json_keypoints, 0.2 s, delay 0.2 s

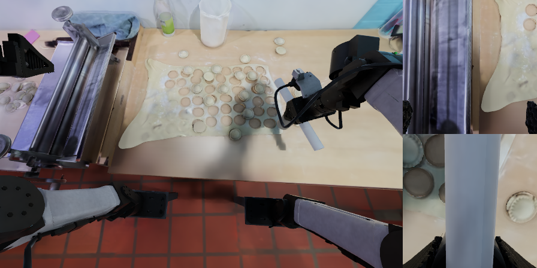R 289 -258 111, 21 7 -98, 33 -95 1, 43. L 271 378 311, 47 -1 -88, 0 -100 2, 94. Camera 54 3 553, 34 4 -94, 5 -100 -3
{"right": {"points": [263.3, -266.1, 227.7, 278.5, -228.6, 110.5, 299.0, -287.8, 110.9]}, "left": {"points": [213.6, 379.4, 416.5, 270.6, 320.8, 311.8, 270.6, 434.7, 310.0]}}

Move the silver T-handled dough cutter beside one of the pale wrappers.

{"right": {"points": [259.7, -379.9, 238.5, 282.4, -352.6, 123.4, 291.0, -370.7, 122.6]}, "left": {"points": [213.5, 379.5, 416.4, 270.4, 320.6, 311.8, 270.5, 434.6, 309.8]}}
